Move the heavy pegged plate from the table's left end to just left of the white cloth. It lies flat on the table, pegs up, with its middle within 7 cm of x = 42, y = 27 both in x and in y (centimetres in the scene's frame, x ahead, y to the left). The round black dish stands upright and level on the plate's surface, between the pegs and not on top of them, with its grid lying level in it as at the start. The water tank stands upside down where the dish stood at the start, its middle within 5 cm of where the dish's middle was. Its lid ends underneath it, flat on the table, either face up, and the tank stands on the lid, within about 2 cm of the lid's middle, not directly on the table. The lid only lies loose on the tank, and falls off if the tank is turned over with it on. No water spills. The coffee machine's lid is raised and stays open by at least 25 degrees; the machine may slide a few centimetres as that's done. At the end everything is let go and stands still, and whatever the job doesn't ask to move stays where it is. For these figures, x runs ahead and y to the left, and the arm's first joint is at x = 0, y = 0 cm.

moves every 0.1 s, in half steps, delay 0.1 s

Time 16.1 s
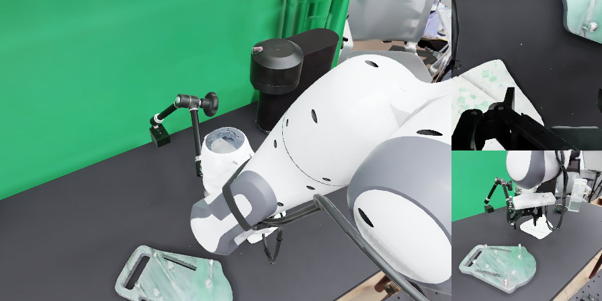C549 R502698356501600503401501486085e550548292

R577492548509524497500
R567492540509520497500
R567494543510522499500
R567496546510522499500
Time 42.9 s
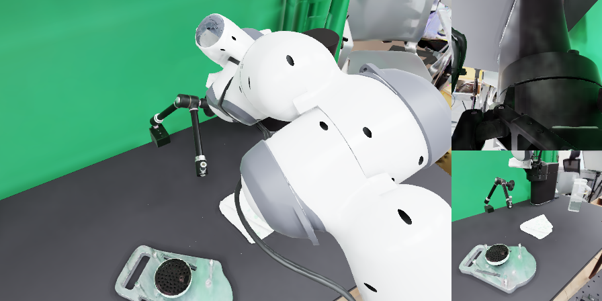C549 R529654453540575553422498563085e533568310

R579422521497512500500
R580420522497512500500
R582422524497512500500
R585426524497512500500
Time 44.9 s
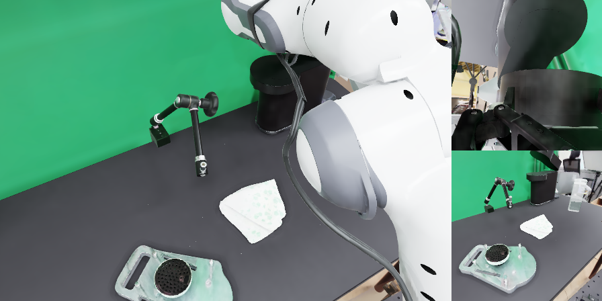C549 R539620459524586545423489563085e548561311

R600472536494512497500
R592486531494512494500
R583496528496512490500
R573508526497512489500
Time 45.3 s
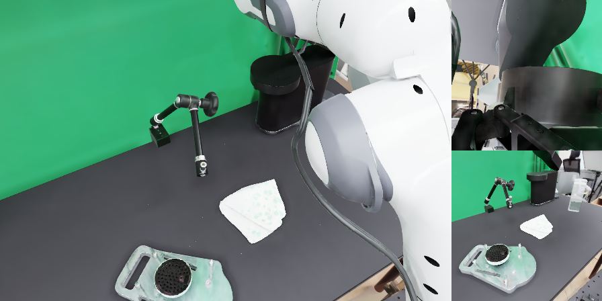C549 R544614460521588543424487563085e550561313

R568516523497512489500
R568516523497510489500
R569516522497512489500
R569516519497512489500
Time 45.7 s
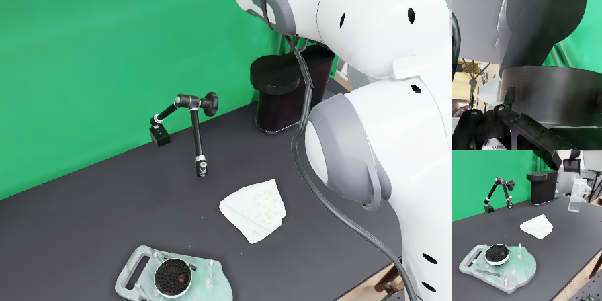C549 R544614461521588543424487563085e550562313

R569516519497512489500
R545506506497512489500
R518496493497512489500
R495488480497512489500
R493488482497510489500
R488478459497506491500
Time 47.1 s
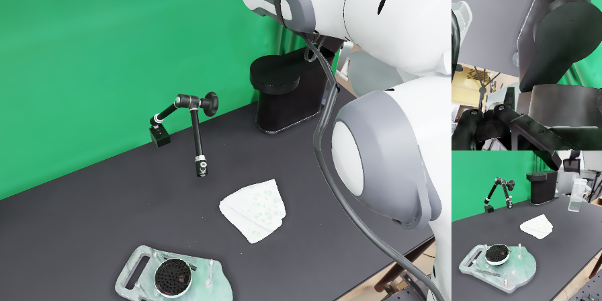C549 R547613445521591535421495561085e554553303

R567554446486484503500
R553544457490488504500
R556546462493490504500
R557550464496492504500
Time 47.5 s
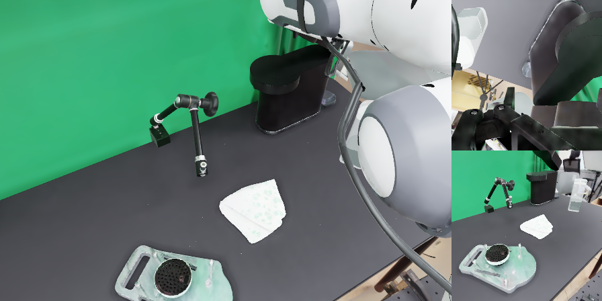C549 R556620439518594530417498555085e558550300

R564558463496494504500
R551548469497496503500
R554550469497496503500
R557550470497496503500
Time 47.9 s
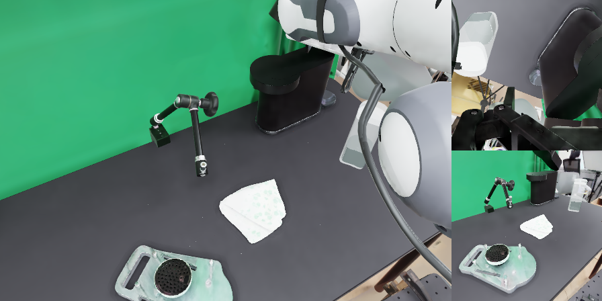C549 R564627435516595528415499552085e561548297

R567558465496494504500
R557546472
R561546471
R561548471497496503500
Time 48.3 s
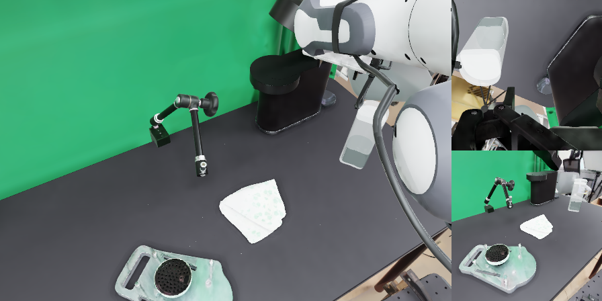C549 R572635430514595526413499550085e564547296

R568554467
R557544475
R561546474499498501500
R563548472496496501500
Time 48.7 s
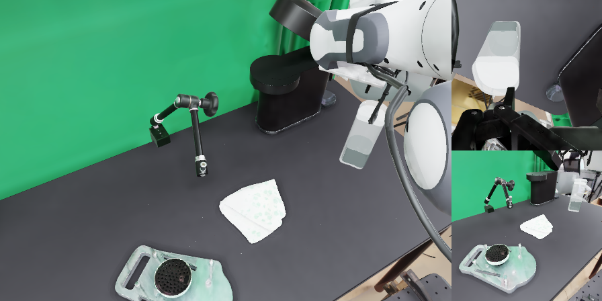C549 R580642426513596525413500548085e566547295

R567552471496496501500
R558542477
R554538481499498501500
R545534484
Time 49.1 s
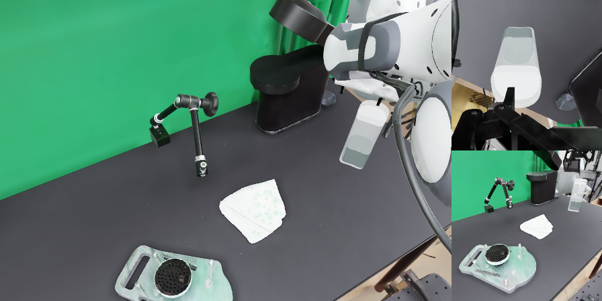C549 R588649422512597522411500546085e568547296

R541532488500498500500
R540528489
R535524493500498500500
R533522496
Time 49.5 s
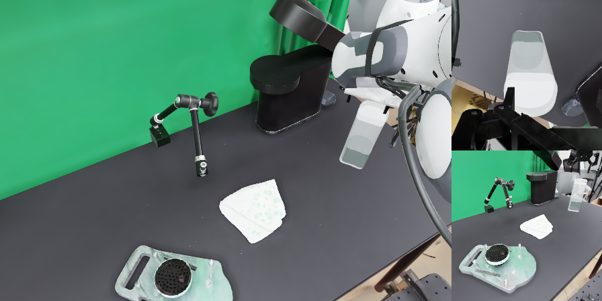C549 R592653419511597522411500545085e569547296

R530518499
R528518500
R528518500
R528520500499500499500
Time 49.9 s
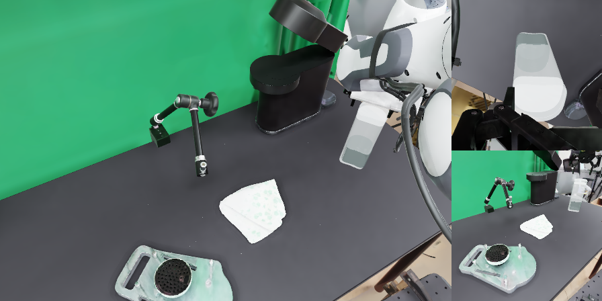C549 R595655418510597522410500544085e569547296

R525516503
R521512504
R518510507
R515510507
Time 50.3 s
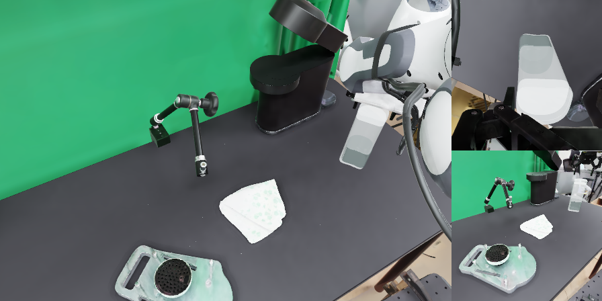C549 R596656417510597521410500543085e570547296

R514510509
R514510509
R514508509
R511506509
R508502509
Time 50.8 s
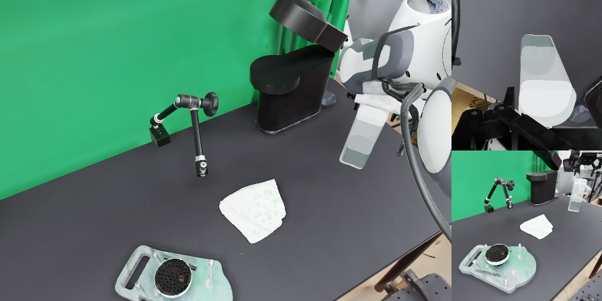C549 R597658417510597521410500544085e570547297

R504498507
R501496507
R500496506
R500496503
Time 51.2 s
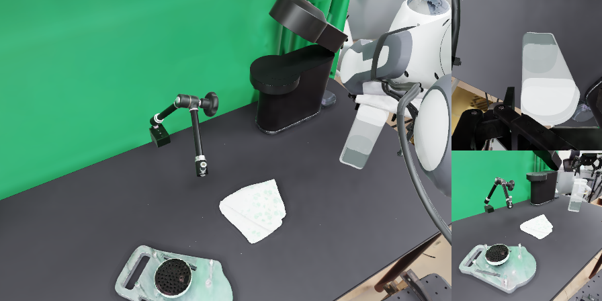C549 R598658418511597521410500544085e569548298

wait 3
R499500496
R499500496
R499500496
R499500496
hold
hold
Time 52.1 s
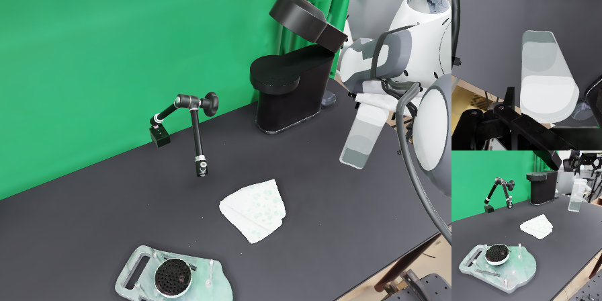C549 R598657418511597521410500544085e569548298

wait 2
R499528504500504500500
R498556510500508500500
R497576514500510500500
R498566518501508499500
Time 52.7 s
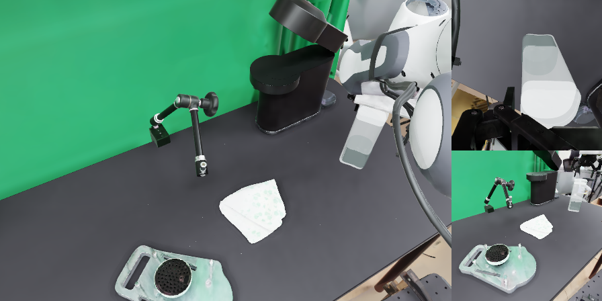C549 R598660418510598520411500545085e569548299

R507546533504506499500
R514522543504504499500
R519506548506504500500
R522500548
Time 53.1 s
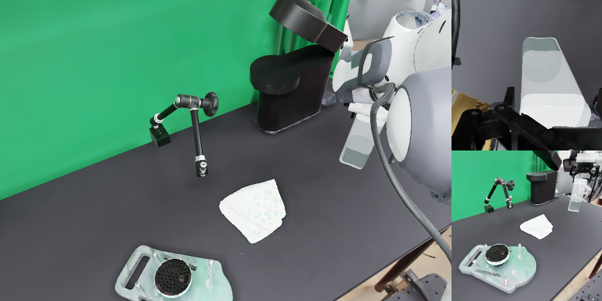C549 R599667420511598519412501547085e567552305

R519502540
R517504534
R511506528
R510506527
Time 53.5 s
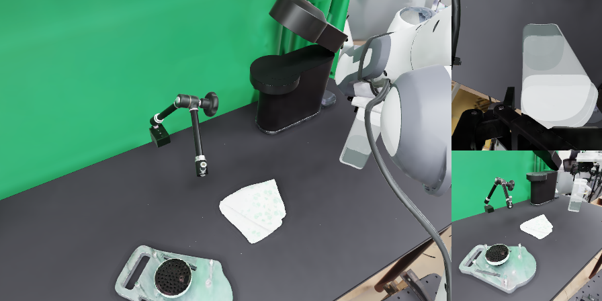C549 R602667425512597521412500548085e567554308

R508504526
R507504524
R505504520
R503504514
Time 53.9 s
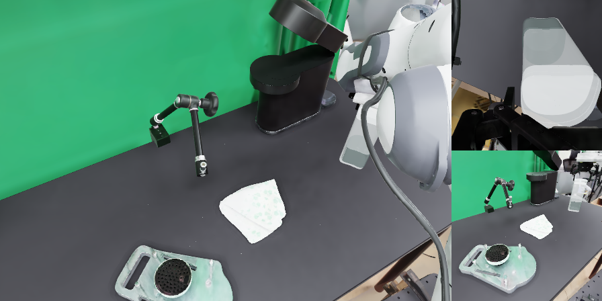C549 R603667428512597521412501548085e567555310

R501506510
R499506507
R499504507
R499504507
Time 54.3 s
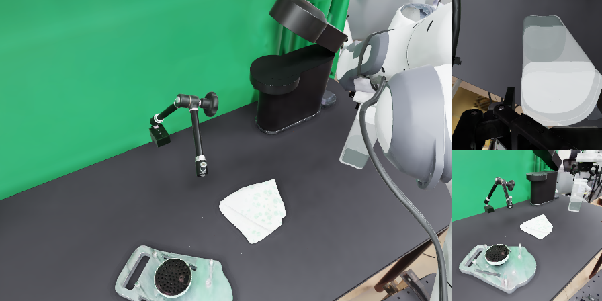C549 R604667428512597520412501548085e567556311

R500502506
R500502503
hold
hold
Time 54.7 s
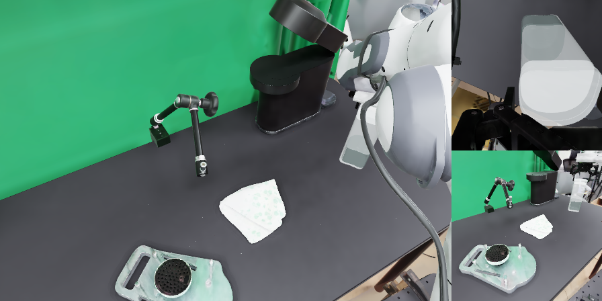C549 R604668429511597521412500548085e568556311

hold
hold
R500500500500500500460
R500500500500500500460
R500500500500500500460
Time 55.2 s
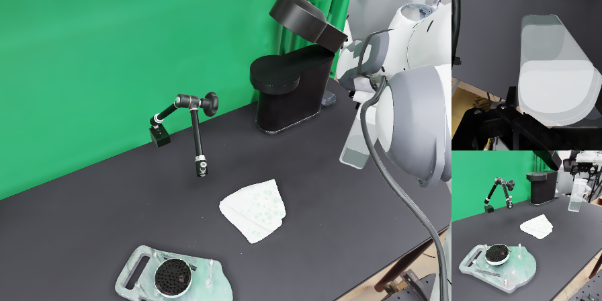C549 R603668429511597521412500548080e568556311

R500500500500500500460
R500500500500500500460
R500500500500500500460
hold
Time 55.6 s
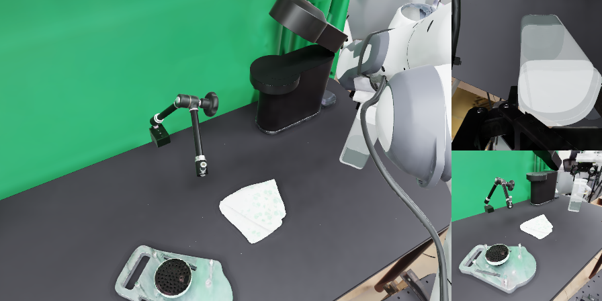C549 R603668429511597521412500548078e568556311

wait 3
R500490500
R500478500
R475464497500506500490
R448450495500514500490
R421456491501522499490
R404466485500526497490
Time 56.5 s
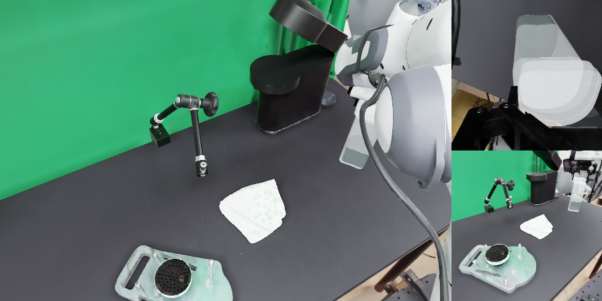C549 R600665430511597520414499551078e566556311

R403482481499528496490
R411506475499532496490
R421522474499532496490
R437530475500530494490
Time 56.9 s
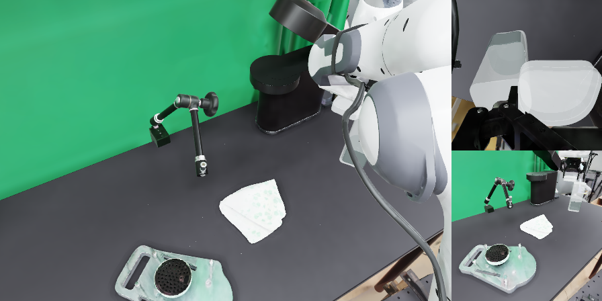C549 R584663430512598519421498561078e561555309

R462554476500530494490
R482574479500532494490
R499584482501530493490
R507594487503530492490
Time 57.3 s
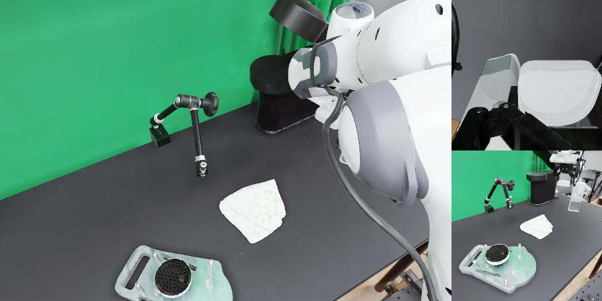C549 R575670427514598515430499571078e557557310

R506596489504530493490
R504596490504530496490
R500596492506532497490
R500596492506532497490
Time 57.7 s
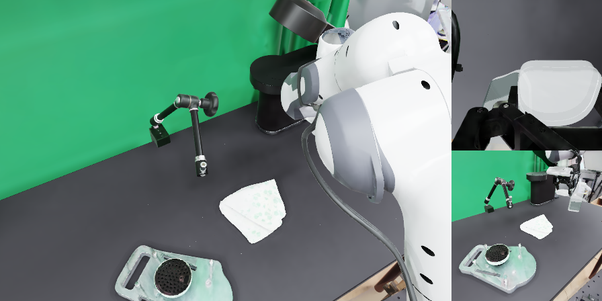C549 R576685425518598512440502580078e553562315

R499594493506532497490
R497592497506528497490
R497584500506522497490
R497574506506518497490
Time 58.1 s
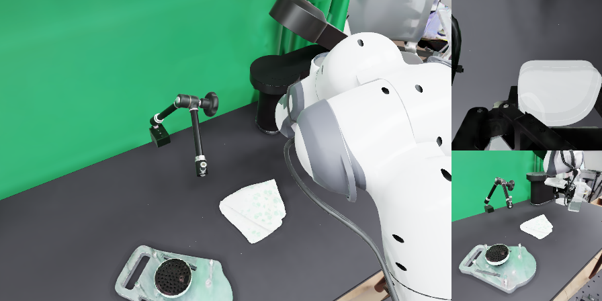C549 R576699423520598509451502587078e549569321

R497560508506514497490
R497540511507512499490
R498532513507508499490
R498524513506506500490
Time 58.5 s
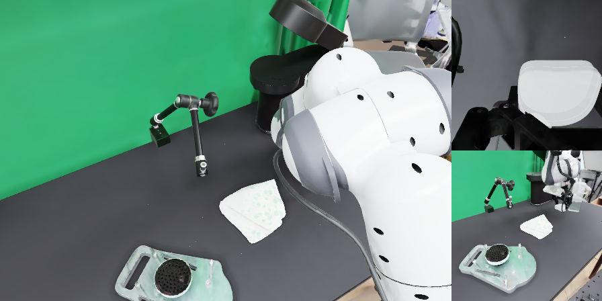C549 R576709422521597508456503590078e546575324

R500522511506504500490
R500520511506504500490
R500520511506504500490
R500518511506504500490
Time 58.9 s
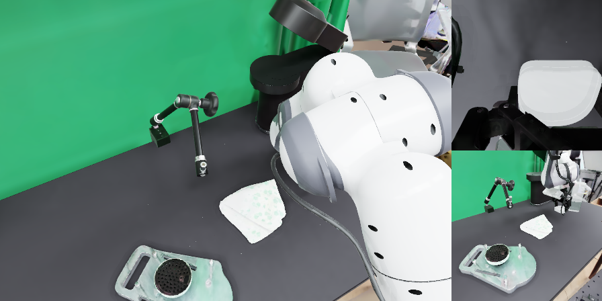C549 R576713422521597508457503590078e546578326

R498518510506504500490
R498516510506504500490
R498510510506504500490
R500504511506504500490
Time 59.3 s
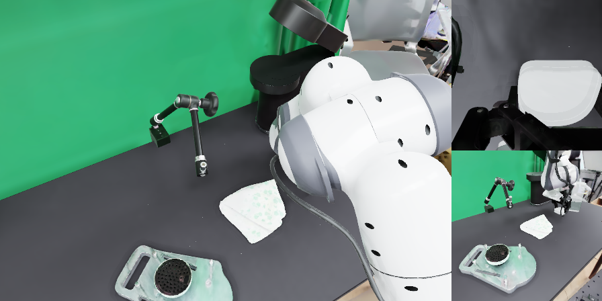C549 R575715422521597508457502590078e546579327

R500502508506504500490
R499502507506504500490
R499502507506504500490
R499502507
R500502506
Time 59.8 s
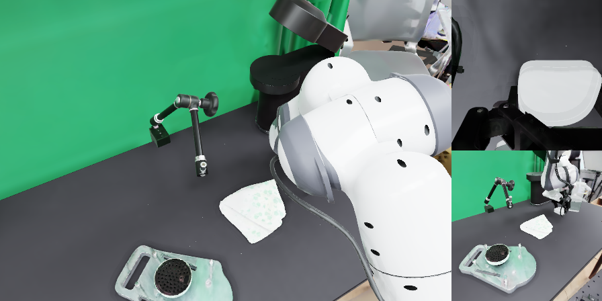C549 R575716423521597508458501591078e546580327

hold
hold
hold
hold
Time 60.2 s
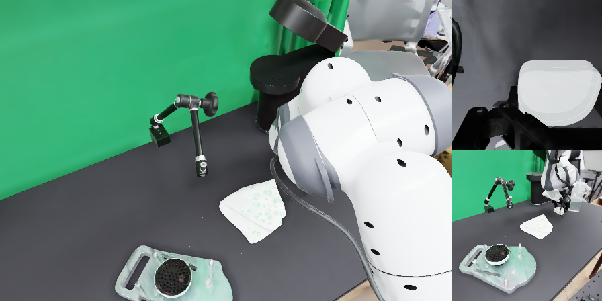C549 R575716424521597510459500591078e546580327

hold
R500502497499498499514
R500502497499498499506
R500502497499498499506
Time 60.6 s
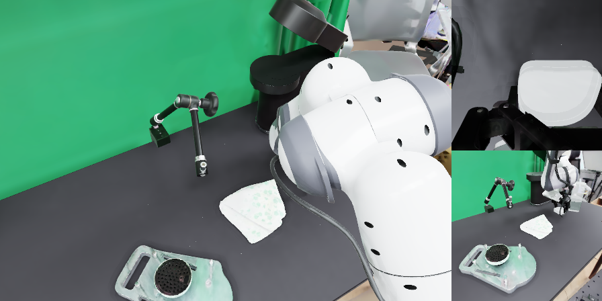C549 R575716424521597510459500591080e546580328

hold
R503496500
R501492501
R501490501
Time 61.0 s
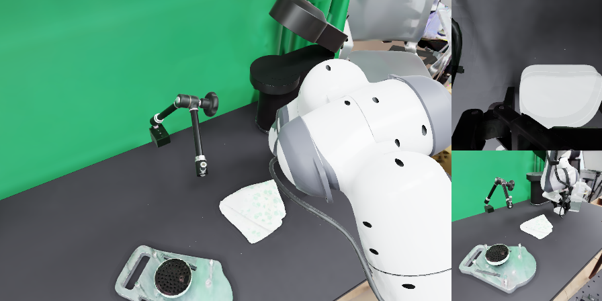C549 R575717423522597509458500591084e546581328

R501490501
R501490501
R503492500
R501492499
R494470494
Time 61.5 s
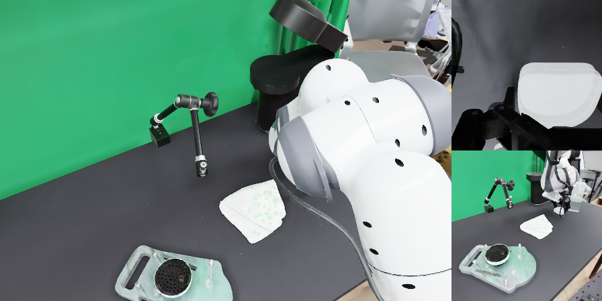C549 R575717424522597510458500591084e546580328

R489448491
R489426474498504510500
R491412453498508518500
R504422426497514534500
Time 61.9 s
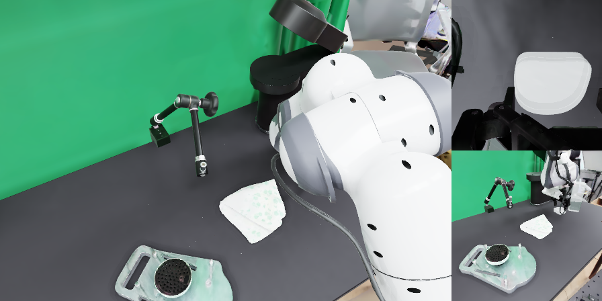C549 R575710425521597511458498591084e547577326

R515436410498516547500
R519450400497518557500
R524456398499516559500
R519458403501516561500
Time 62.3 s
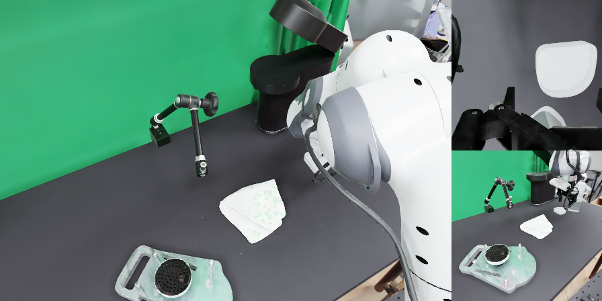C549 R579701417503599510468491594084e558565320

R515458407502516559500
R514462417502516559500
R515466424504516558500
R518472435504516558500
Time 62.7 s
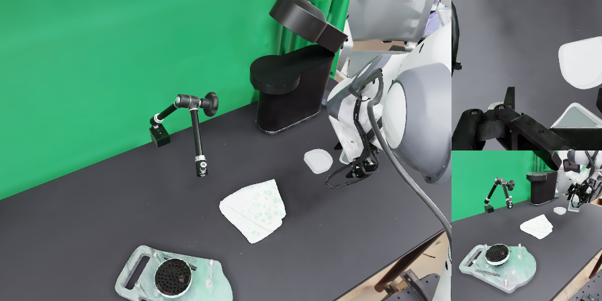C549 R585696406476597512481484597084e572558313

R520478444504516558500
R525484454505518557500
R526490464506518558500
R529494475506520558500
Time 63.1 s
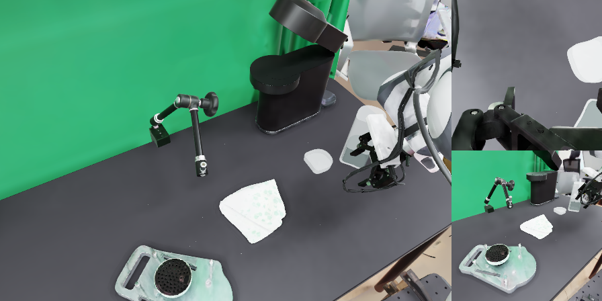C549 R591693397452587515494480598084e581556310

R533502485506520558500
R537508503505520557500
R539514520505520557500
R543516539505520557500
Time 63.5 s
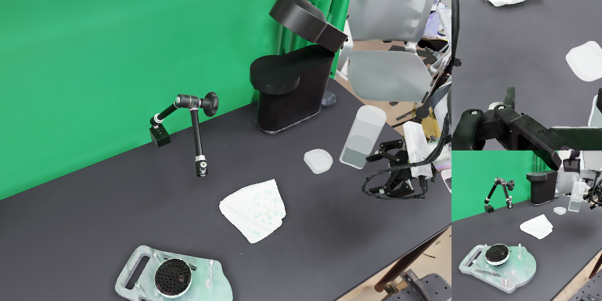C549 R597690392432570522509479597084e591558310

R545516551508522557500
R546516564508522557500
R546516575508522557500
R546516587506520558500
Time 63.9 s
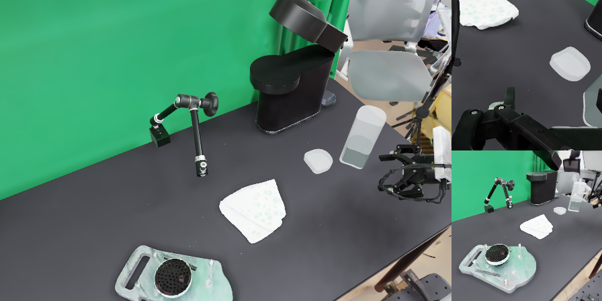C549 R603690395419550530524482595084e602567315

R547514597504522558500
R544514599502520557500
R541514594502518551500
R536514585502516545500
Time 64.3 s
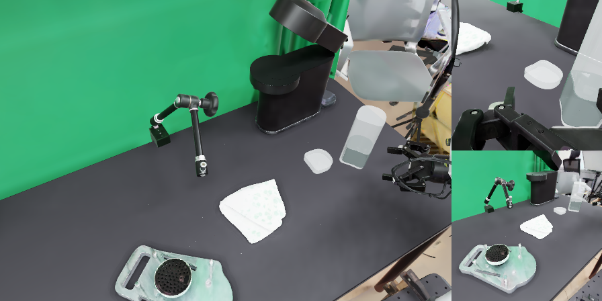C549 R610689405412527539537488592084e613581320

R525512565502512531500
R522510557501510527500
R519506551501510524500
R518504550501510524500
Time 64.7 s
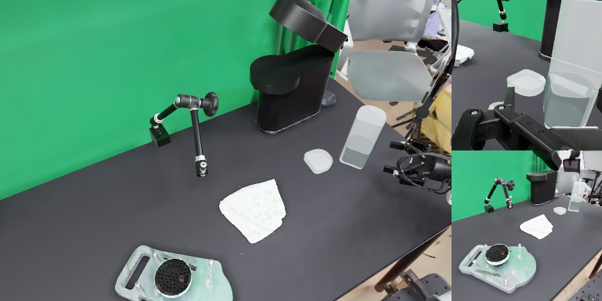C549 R613690412411514543543494590084e619592322

R517506543503510523500
R515508538501508521500
R515508536501508521500
R514508537503508520500
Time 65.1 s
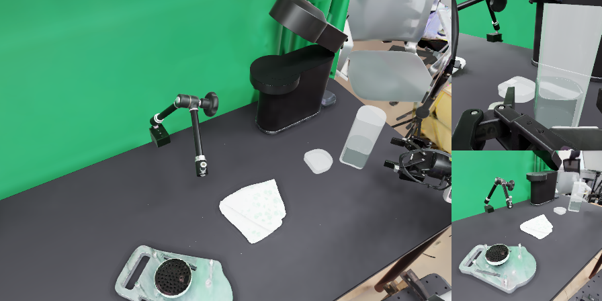C549 R615690416411508545545497589084e622597322

R514506537501510518500
R511508531501508516500
R508508526501506513500
R505506520501506510500
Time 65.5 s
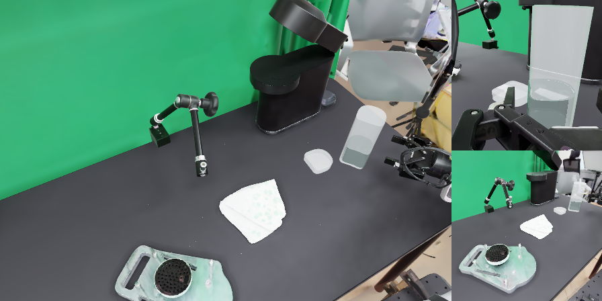C549 R616690418412503547547499588084e623600323

R505506517501506510500
R504506516501506510500
R504506516500506508500
R503508514501504507500
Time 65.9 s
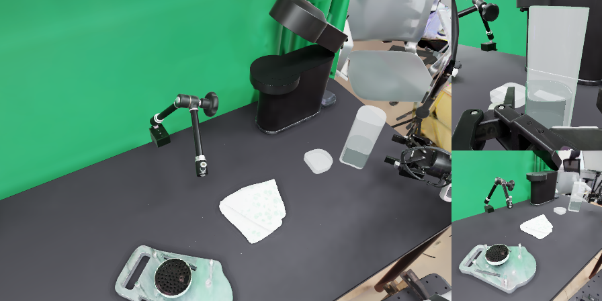C549 R617690419412502547547499588084e623602323

R503506509
R501504504
hold
hold
